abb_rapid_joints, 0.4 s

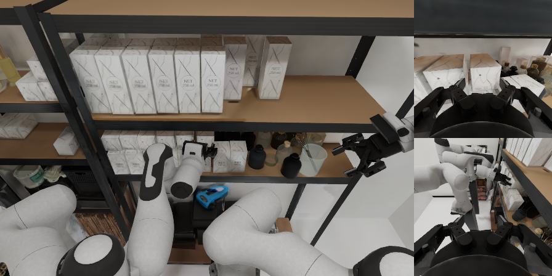R joints 41 -79 -70 -104 -21 56 -141, 180 -621 321, -1 77 -64, 100 0 -1, 85. L joints 46 -79 -102 -139 -9 194 -124, 438 -176 161, 95 -19 -24, -20 -98 0, 85. Camera -326 -200 869, 75 1 -66, 1 -100 0
T_ROB_R: MoveAbsJ [41.1,-78.9,-69.9,-104.1,-21.0,56.2,-141.5], vmax, fine, tool0;
T_ROB_R: g_MoveTo 85.0;
T_ROB_L: MoveAbsJ [45.6,-78.7,-102.3,-138.7,-9.3,194.3,-123.5], vmax, fine, tool0;
T_ROB_L: g_MoveTo 84.8;

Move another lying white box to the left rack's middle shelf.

T_ROB_L: MoveAbsJ [48.3,-79.8,-102.6,-133.4,-9.3,191.1,-123.6], vmax, fine, tool0;
T_ROB_L: g_MoveTo 85.0;
